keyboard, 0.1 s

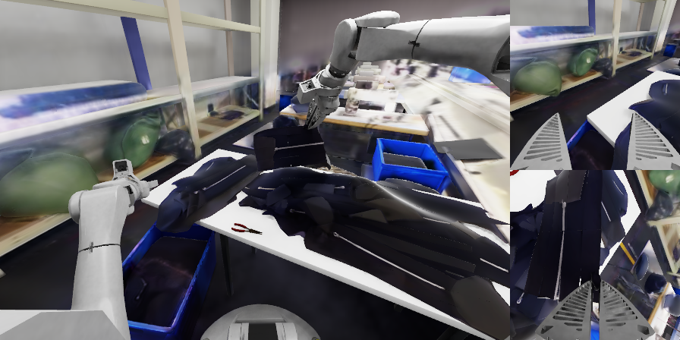R 209 242 767, -8 82 57, -25 -57 78, 11. L -449 444 653, -36 45 81, 92 2 40, 119. Base. Camera 582, 0 50 87, 100 0 0

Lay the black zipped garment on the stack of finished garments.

R> x11 B 5 1 0.5
